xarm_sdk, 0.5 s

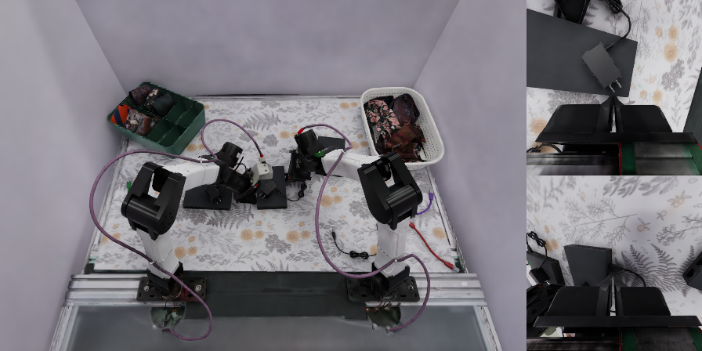R 368 -46 17, 39 40 -83, 5 -91 -42, 0. L 281 68 19, -3 -69 -72, -96 -19 22, 0. Camera -188 19 950, 52 2 -85, 0 -100 -2
right.set_servo_cartesian([368.4, -46.2, 16.6, -153.1, -22.0, -7.9])
right.set_gripper_position(0)
left.set_servo_cartesian([281.3, 67.8, 18.6, 163.2, -40.9, -67.5])
left.set_gripper_position(0)

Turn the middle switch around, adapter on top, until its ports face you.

right.set_servo_cartesian([369.2, -49.0, 17.1, -152.6, -18.0, -5.7])
left.set_servo_cartesian([300.8, 70.0, 20.4, 160.8, -45.5, -63.0])
